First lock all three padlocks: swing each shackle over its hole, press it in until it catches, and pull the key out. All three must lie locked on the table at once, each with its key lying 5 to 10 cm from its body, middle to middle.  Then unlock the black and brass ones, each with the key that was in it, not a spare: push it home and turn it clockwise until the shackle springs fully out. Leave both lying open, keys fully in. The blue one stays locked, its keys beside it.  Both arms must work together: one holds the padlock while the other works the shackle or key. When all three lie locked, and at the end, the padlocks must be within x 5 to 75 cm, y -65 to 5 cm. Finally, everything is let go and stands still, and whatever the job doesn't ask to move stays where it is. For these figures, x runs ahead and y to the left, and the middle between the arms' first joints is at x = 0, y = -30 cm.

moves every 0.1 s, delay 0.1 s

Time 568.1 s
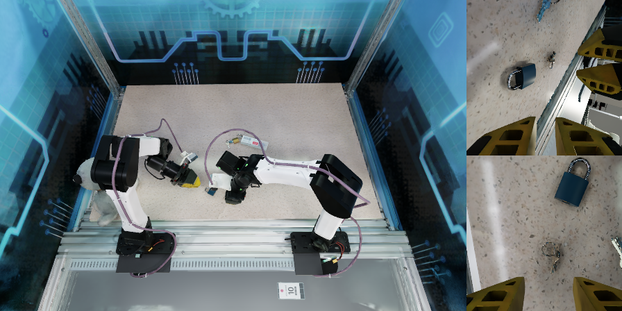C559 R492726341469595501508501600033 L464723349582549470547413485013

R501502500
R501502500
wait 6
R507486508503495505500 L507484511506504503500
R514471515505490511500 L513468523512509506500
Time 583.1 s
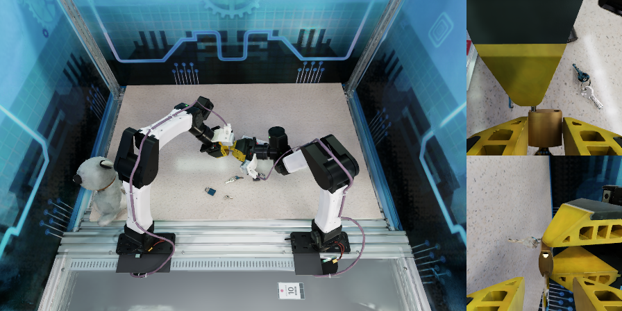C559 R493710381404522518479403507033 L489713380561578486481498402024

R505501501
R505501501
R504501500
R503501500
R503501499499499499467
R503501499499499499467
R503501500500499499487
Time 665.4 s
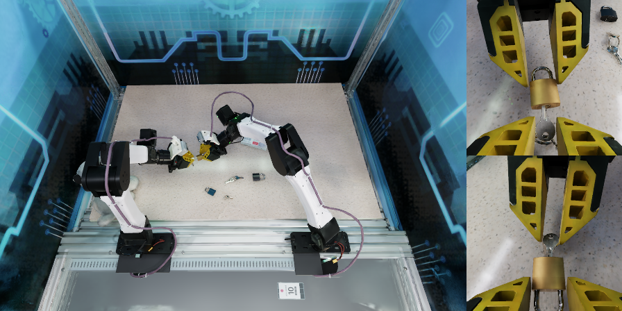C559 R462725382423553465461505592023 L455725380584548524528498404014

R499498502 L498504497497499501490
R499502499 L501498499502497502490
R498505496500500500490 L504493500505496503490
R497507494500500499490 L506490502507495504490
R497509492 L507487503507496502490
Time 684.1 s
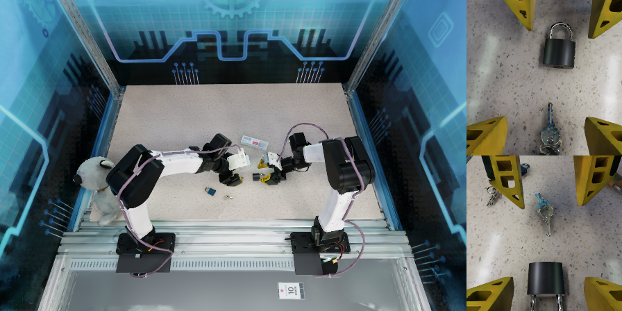C559 R521730365414551492491500600049 L502729364559580512521499402057

R497517499497500499500 L493517495498500505500
R497514498 L493514495499501505500
R497512497497500499500 L494512495499501504500
R497512497496500498500 L494512495499501504500
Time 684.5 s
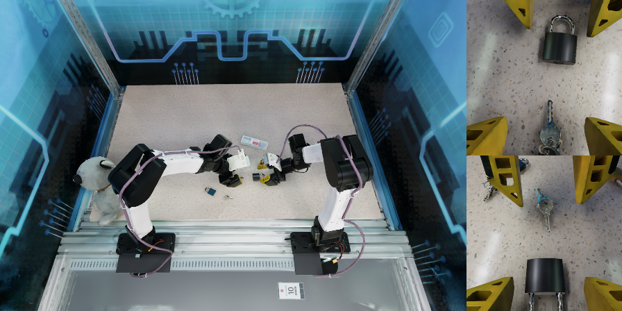C559 R520731365414551493491499600049 L501730364558581512522499402057

R497512496496500498500 L494512495499501504500
R497512497496500498500 L494512495499501504500
R498510497497500498500 L494511495499501504500
R499507498 L495509495499501503500
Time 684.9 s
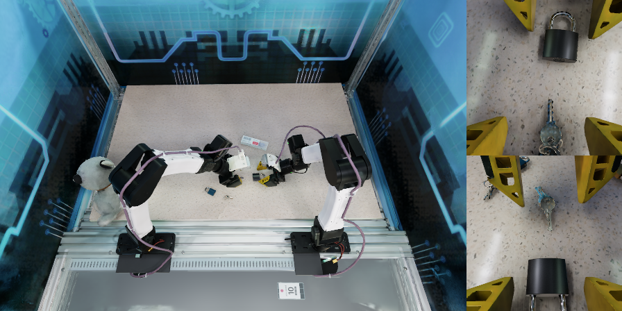C559 R520733364414551491490502600049 L501732364557582512521499402057

R500504500 L496506496
R500503500 L497504497
R501503500 L498502498
R501502500 L498501499
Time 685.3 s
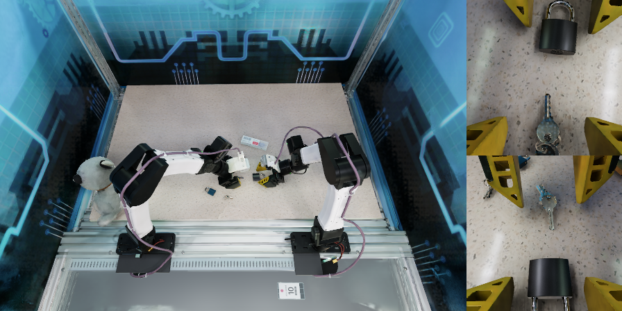C559 R519734364414551491491502600049 L500733363555582511521499402057

R501502500
hold
hold
hold
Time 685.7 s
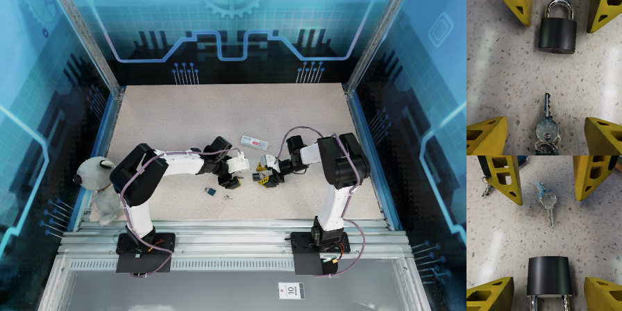C559 R520734364415552491491502600049 L500733363555582511521499402057

hold
hold
hold
hold
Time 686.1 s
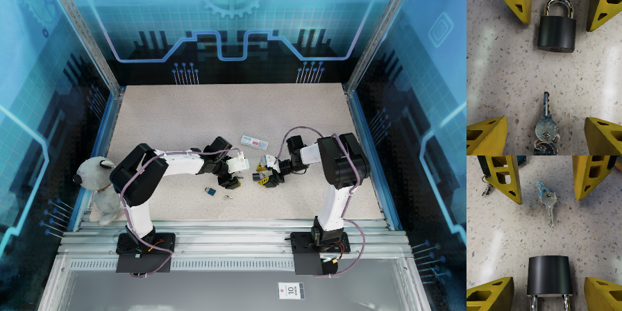C559 R520734364415552491491502600049 L500733363555583511521499402057

hold
L500501500
L500502500
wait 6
L502499501
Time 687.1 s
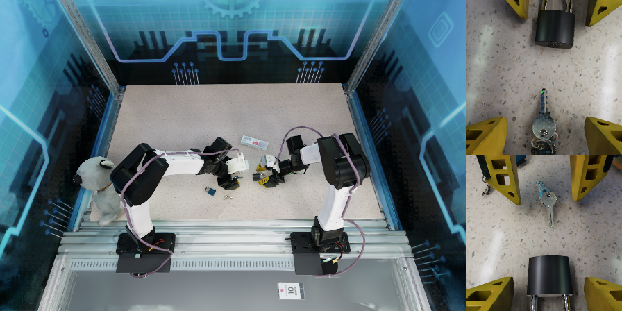C559 R520734364415552491491502600049 L499734363554583510521498402057

L502499501
L502498502
R500499500500500501460 L502498502501500499460
R500499500500500501460 L502498502501500499460
R500500500500500501469 L502498502501500499463
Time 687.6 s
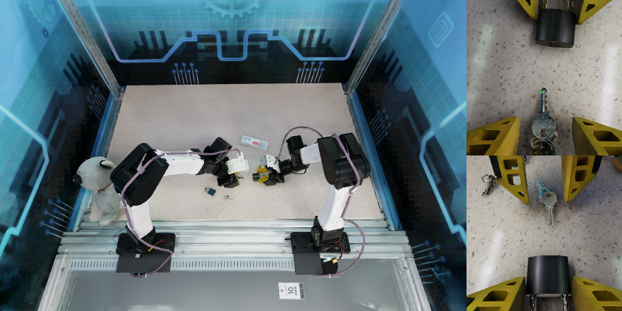C559 R520734364415552491491502600031 L499734363554583510521498402019

R500499500500500501469 L501499501501500499481
R500499500500500501469 L501499501500500499483
L501499500500500500483
L500499500500500500483
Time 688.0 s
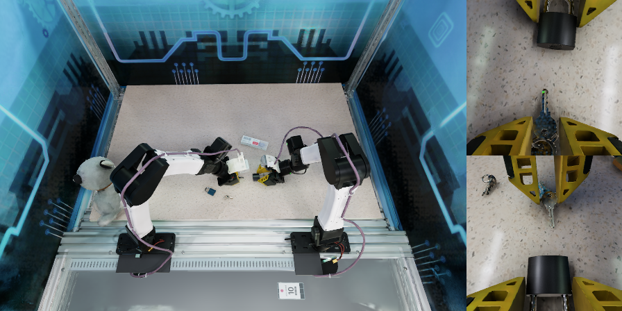C559 R520734364415552491491502600031 L500734363555583511521499402018

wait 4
L500499500500500500514
L500499500500500500510
L500499500500500500508
hold
